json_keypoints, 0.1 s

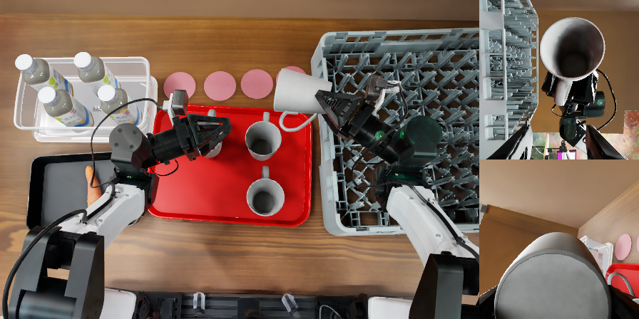R 418 -137 247, 59 81 -2, 20 -17 -96, 67. L 370 53 223, 35 -94 0, 2 0 100, 38. Camera 145 5 880, 23 2 -97, 2 -100 -2
{"right": {"points": [346.6, -233.5, 249.3, 408.9, -129.3, 288.5, 426.2, -144.2, 204.8]}, "left": {"points": [328.0, 165.2, 223.3, 370.6, 52.9, 251.5, 369.3, 52.7, 194.0]}}

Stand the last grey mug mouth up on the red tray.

{"right": {"points": [320.1, -201.8, 245.6, 371.9, -95.1, 274.9, 371.4, -92.2, 228.9]}, "left": {"points": [327.9, 165.2, 223.2, 370.6, 53.0, 251.9, 369.3, 52.7, 193.5]}}
